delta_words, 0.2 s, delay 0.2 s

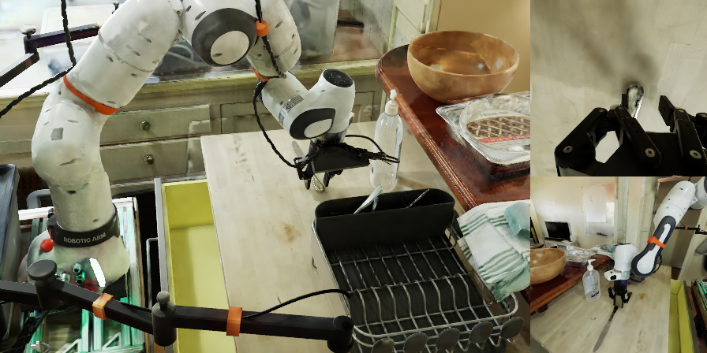R 132 985 1361, -8 98 20, -97 -2 -26, 42. Camera 1007, 0 58 82, 100 0 0

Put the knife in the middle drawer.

R right 9 down 9 away 5 tipaway 1 tipright 1 close 1
